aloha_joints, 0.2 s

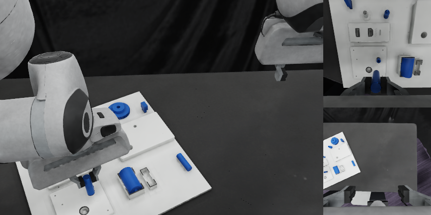R joints -1 -39 0 -158 1 121 45, 335 -258 315, 3 1 -100, -3 -100 -2, 78. L joints -13 -2 -3 -165 -15 154 20, 304 161 92, -17 -7 -98, 39 -92 0, 15. Camera -123 48 706, 71 -7 -70, -10 -99 0
[-0.229, -0.034, -0.044, -2.878, -0.264, 2.680, 0.357, 0.20, -0.017, -0.681, -0.008, -2.756, 0.011, 2.108, 0.779, 1.00]

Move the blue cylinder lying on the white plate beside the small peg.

[-0.222, -0.015, -0.030, -2.934, -0.328, 2.732, 0.446, 0.13, -0.017, -0.681, -0.008, -2.756, 0.011, 2.108, 0.779, 1.00]
